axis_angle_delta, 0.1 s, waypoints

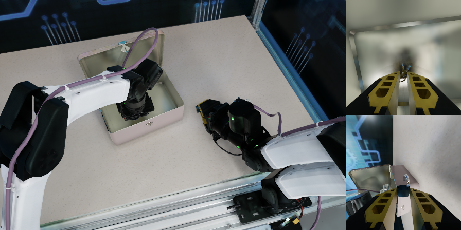R 289 -192 80, 87 32 -37, -33 -16 -93, 23. L 362 6 24, 33 5 -94, 12 -99 -1, 14. Camera -103 -8 702, 53 -13 -84, -23 -97 0

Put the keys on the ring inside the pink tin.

right position: 0.0 -0.1 0.0; rotation: -0.50 0.82 -0.30 0.1; gripper: 0.0
left position: 0.0 0.0 0.0; rotation: 0.23 -0.60 -0.77 0.9; gripper: 2.8
